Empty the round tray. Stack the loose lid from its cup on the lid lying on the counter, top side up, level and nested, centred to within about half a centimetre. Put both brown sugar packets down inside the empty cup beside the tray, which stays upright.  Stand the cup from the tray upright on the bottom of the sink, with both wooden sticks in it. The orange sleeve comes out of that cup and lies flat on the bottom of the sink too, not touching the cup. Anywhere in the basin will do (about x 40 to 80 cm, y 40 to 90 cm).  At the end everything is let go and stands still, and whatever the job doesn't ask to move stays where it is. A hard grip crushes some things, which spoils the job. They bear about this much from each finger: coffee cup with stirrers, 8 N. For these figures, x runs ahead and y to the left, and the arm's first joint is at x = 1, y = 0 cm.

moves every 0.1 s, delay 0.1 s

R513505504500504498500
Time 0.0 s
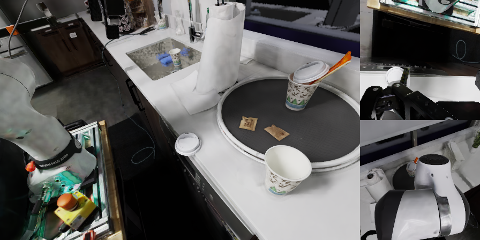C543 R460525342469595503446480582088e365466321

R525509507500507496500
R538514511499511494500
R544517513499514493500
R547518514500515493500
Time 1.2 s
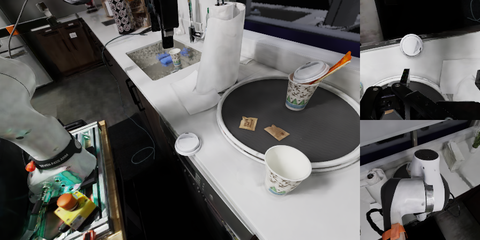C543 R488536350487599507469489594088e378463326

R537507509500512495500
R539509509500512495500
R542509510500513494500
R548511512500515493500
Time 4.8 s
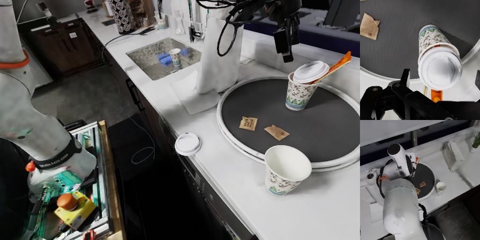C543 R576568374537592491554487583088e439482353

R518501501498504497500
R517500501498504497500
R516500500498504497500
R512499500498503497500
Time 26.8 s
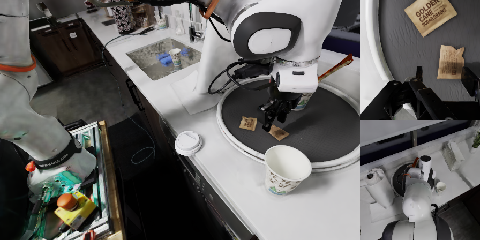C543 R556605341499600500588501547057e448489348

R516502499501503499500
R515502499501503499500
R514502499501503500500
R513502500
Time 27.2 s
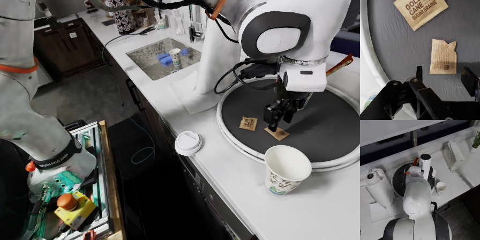C543 R560605340500600499588500547057e451492348

R510502500
R508502501
R505502501
R504501501
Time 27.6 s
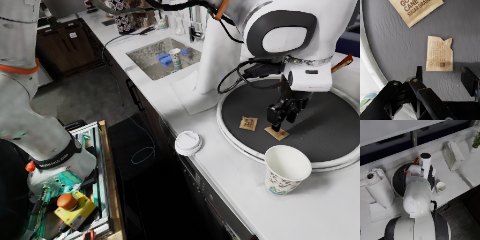C543 R562605340499600499589501546057e452494348

R504501501
R503501501
R503501501
R502501501
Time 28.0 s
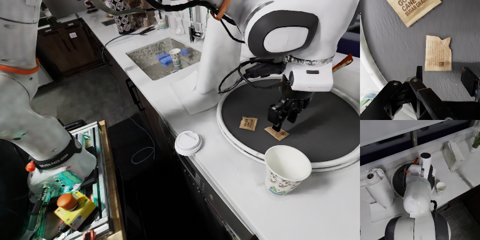C543 R563605340499600500589501545057e452494348

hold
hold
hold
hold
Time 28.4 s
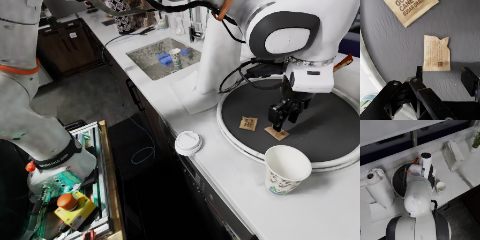C543 R563606340499600500590500544057e453495347

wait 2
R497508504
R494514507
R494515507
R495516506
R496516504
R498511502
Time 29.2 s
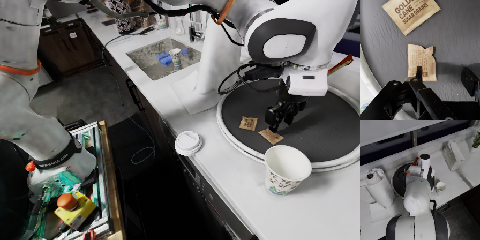C543 R562609343497600501590502545057e454496348

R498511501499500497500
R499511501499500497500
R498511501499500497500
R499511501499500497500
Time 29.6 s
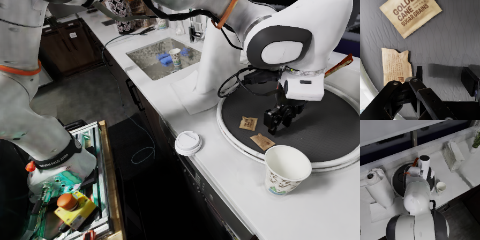C543 R562612343497600501590502544057e454497348

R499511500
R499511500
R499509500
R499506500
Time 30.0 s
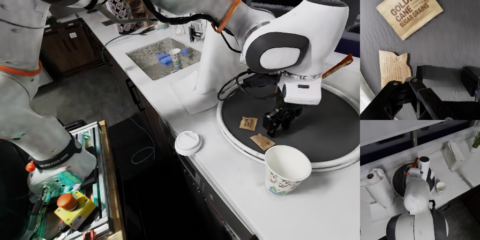C543 R561615343498600501590502544057e455498348

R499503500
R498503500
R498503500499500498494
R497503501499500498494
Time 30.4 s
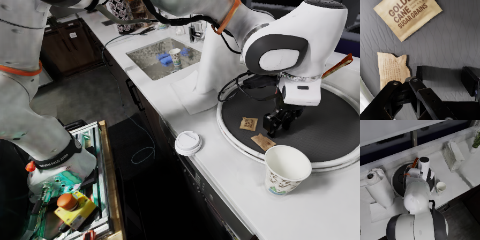C543 R562616343499600501590501544056e455498348

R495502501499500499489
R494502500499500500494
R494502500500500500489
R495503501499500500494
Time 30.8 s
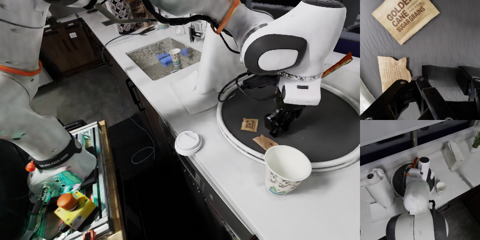C543 R562615343500600501590500544044e455498348

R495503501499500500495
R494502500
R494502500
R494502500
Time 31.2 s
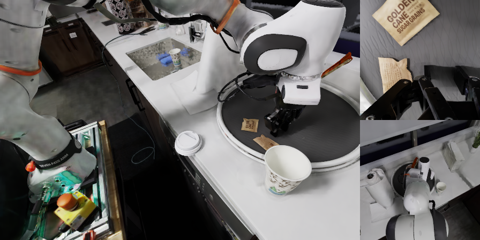C543 R562615343500600501590499544038e455498348

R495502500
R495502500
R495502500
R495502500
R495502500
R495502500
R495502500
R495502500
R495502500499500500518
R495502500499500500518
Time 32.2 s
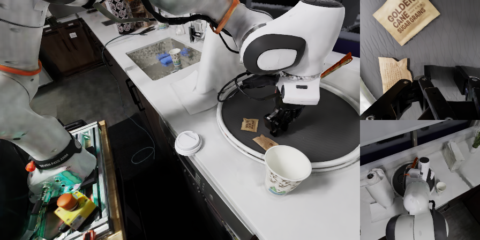C543 R562615343500600501590499544040e455498348

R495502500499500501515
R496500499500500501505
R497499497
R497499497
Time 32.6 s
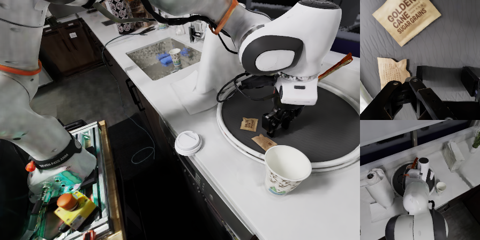C543 R562616344500600501590499544057e454497349

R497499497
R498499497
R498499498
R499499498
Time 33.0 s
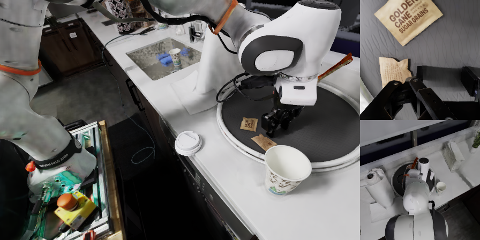C543 R561616343500600501590500544056e454497349

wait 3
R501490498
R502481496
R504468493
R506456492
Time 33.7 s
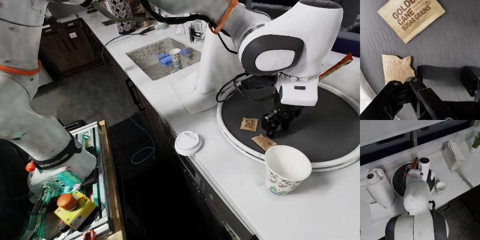C543 R561614342500600500590500543056e454496348

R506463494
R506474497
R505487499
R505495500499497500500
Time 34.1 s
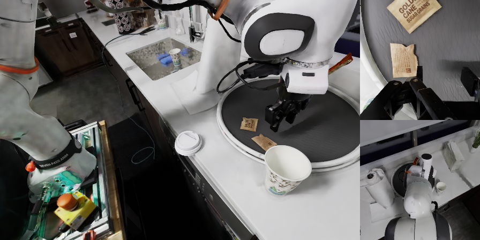C543 R561605340500600501591499542056e451493347

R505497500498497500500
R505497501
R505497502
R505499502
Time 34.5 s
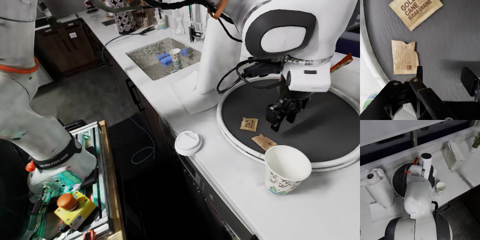C543 R561604340500600500590500544056e451493347

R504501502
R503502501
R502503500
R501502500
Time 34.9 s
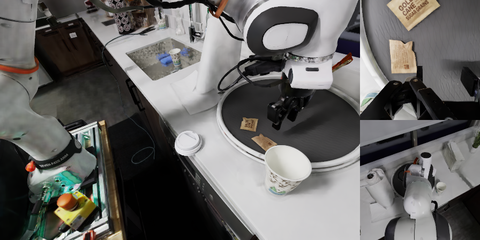C543 R562604340500600500589500545056e451493347

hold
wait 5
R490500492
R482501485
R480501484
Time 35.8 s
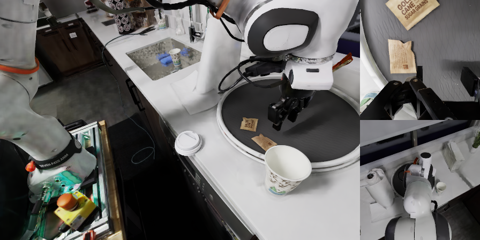C543 R562604340500600500589501545056e452493347

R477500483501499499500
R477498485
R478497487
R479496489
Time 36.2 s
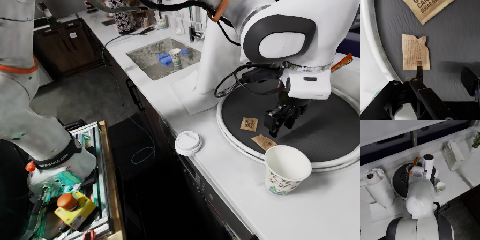C543 R558606335498600500589502545056e450491346

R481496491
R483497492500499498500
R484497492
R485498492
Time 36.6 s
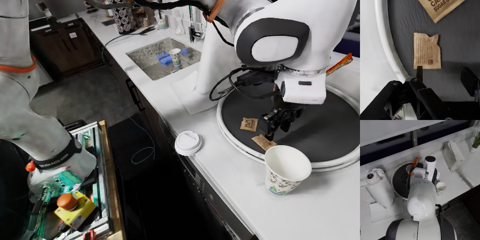C543 R554606333498600500589502545056e448489345

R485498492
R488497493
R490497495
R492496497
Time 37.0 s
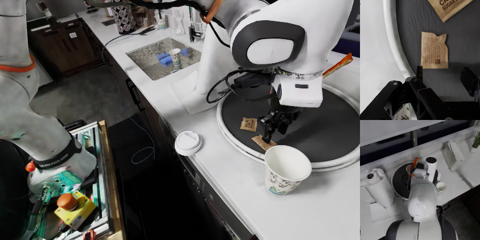C543 R552606331498600500589502546056e447488344

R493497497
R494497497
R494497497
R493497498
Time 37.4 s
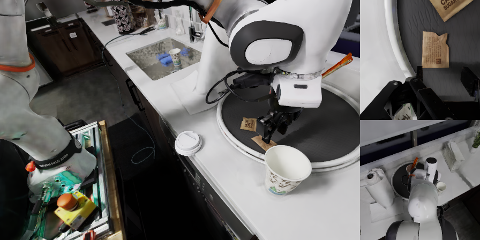C543 R552606331499600500589501546056e447487344

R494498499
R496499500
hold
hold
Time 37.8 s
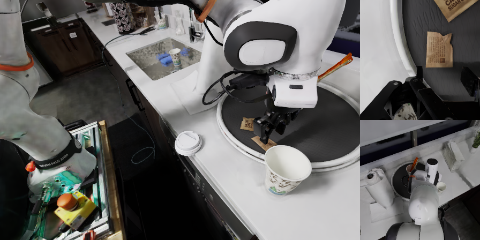C543 R550605330500600500589500546056e445485344

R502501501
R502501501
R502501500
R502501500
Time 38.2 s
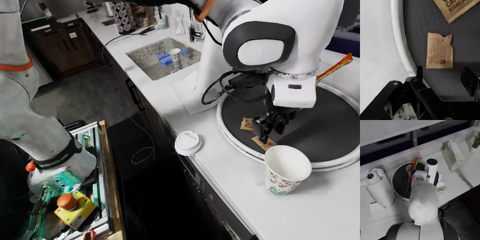C543 R550605331500600500589500546056e445485344

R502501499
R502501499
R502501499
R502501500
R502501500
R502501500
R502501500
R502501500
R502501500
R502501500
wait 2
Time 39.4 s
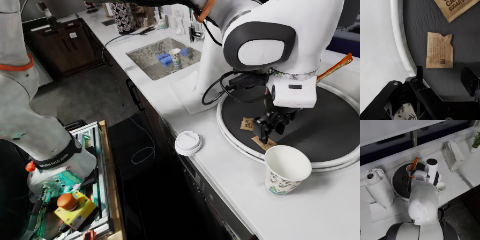C543 R550605330500600500589500546056e445485344

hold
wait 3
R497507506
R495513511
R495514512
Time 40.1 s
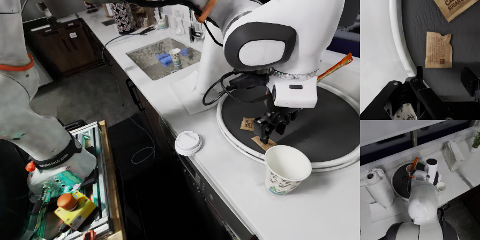C543 R550606331500600500589500546056e445486344

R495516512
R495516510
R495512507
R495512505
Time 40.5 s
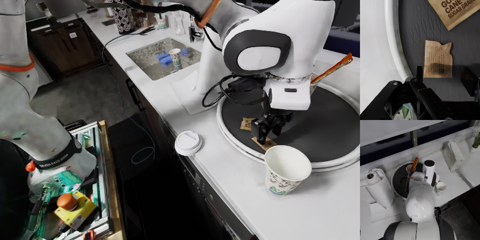C543 R550610333499600498588502547056e447487346

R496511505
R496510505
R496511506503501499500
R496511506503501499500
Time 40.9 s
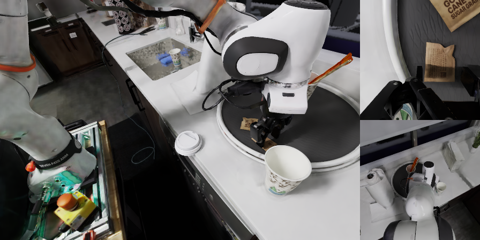C543 R550613333499600498588502547056e448488346

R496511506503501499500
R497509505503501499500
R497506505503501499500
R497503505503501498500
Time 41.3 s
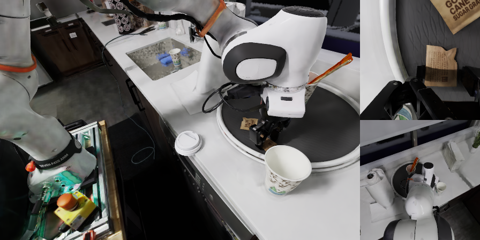C543 R550615333499600498588502547056e449489347

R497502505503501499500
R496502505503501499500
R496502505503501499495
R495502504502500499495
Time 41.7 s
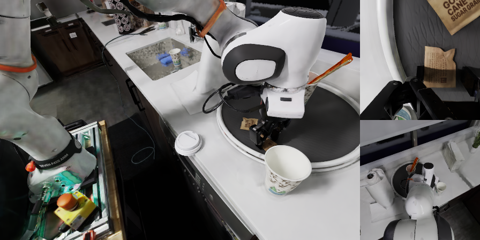C543 R550615334500600498589501546056e449490347

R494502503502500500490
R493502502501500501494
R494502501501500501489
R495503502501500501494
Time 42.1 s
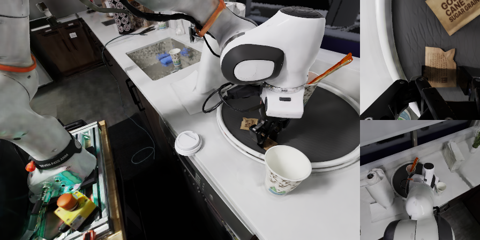C543 R550615334500600499589500546044e448489346

R495503502501500501495
R495501501
R495501501
R495501501
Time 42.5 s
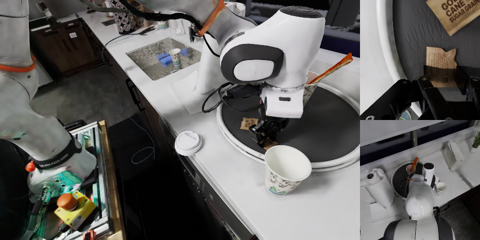C543 R550615334500600500589500545040e448489346

R495501501
R495501501
R495501501
R496501501
R496501501
R496501501
R496501501
R496501501
R496489500
R496477500
R497460497500499500500
R498445495498499499500
R497432484494499498500
R495427474490500497500
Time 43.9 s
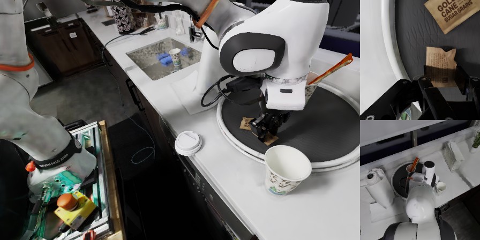C543 R550607335502600500589498546040e445485345

R493426466486501495500
R491429464485501494500
R490438458482501493500
R490446453480502492500
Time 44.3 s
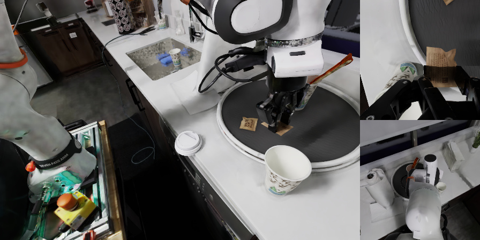C543 R551588325508599489588498547040e436478344

R491465452480502491500
R494480457482502490500
R496491464484501491500
R498494476489501493500
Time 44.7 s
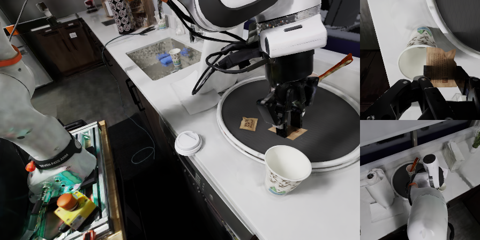C543 R548579311515594471588501547040e429473342

R501495481491501494500
R502494483492501494500
R503494483492501495500
R503494484492501495500
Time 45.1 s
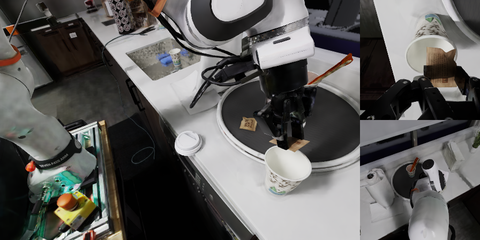C543 R547581306518591463589501546040e428472342

R504494486493500495500
R505494486493500495500
R506494486493500495500
R506494486493501495500
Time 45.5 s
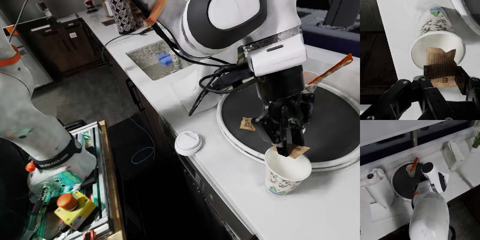C543 R546582303521589459588501547040e428472342

R507494488494501496500
R507493491495501497500
R508491493496500497500
R509490494496500497500
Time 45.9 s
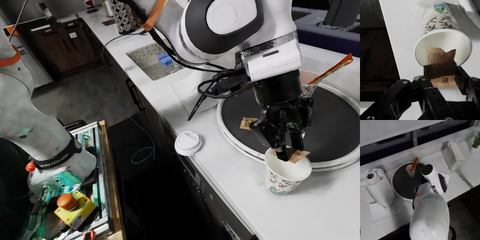C543 R546583301521588457589501546040e428472343

R509490494496500497500
R509490493496501497500
R508492495497501498500
R507494496
